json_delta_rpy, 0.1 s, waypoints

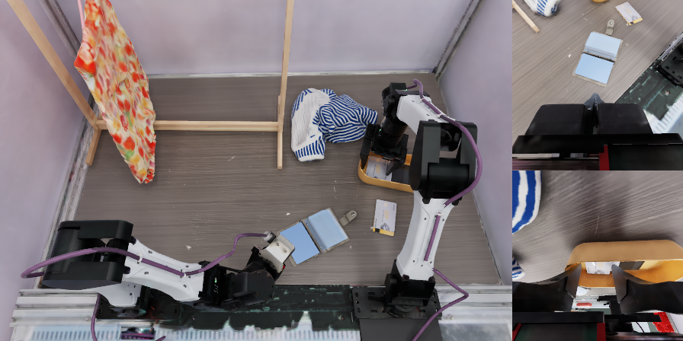R 370 -316 25, 2 1 -100, -31 -95 -2, 64. L 89 -30 58, 63 -61 -48, -70 -72 0, 0. Camera -172 0 960, 50 2 -87, 0 -100 -3

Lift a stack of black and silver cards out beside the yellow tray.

{"right": {"position": {"x": -7.9, "y": 0.1, "z": -7.2}, "rotation": {"roll": -0.1, "pitch": 1.2, "yaw": -0.1}, "grip": 0.72}, "left": {"position": {"x": 0.4, "y": 0.1, "z": -0.7}, "rotation": {"roll": 0.0, "pitch": 0.0, "yaw": -0.4}}}
